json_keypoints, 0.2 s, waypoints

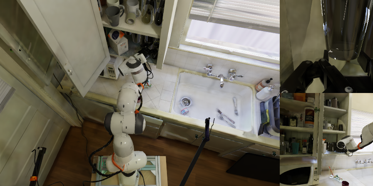R 786 -203 498, 70 -72 0, 72 70 0, 56. Camera -132 -81 1507, 46 0 -89, -1 -100 0
{"arm": {"points": [702.3, -116.5, 498.6, 758.5, -229.0, 498.3, 812.9, -176.5, 498.2]}}

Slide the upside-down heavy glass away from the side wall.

{"arm": {"points": [676.4, -99.4, 504.6, 745.7, -199.0, 504.2, 771.5, -174.7, 504.2]}}
